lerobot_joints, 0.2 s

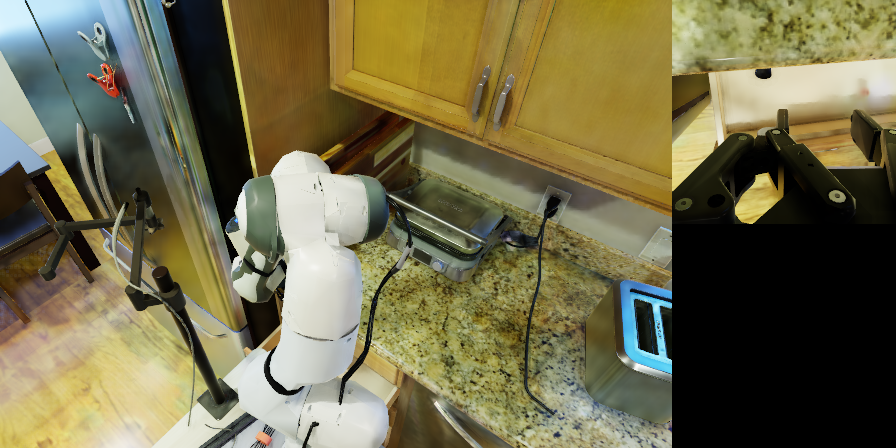R joints 17 17 36 -144 -48 146 -81, 271 340 31, 19 -18 -97, -8 -98 17, 47. Camera -203 -220 1051, 55 45 -70, 62 -78 -1
{"j1.pos": 16.8, "j2.pos": 16.7, "j3.pos": 36.4, "j4.pos": -143.7, "j5.pos": -48.5, "j6.pos": 146.0, "j7.pos": -80.9, "grip.pos": 55}

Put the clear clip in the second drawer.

{"j1.pos": 11.3, "j2.pos": 4.3, "j3.pos": 42.5, "j4.pos": -147.8, "j5.pos": -31.6, "j6.pos": 145.4, "j7.pos": -97.2, "grip.pos": 61}
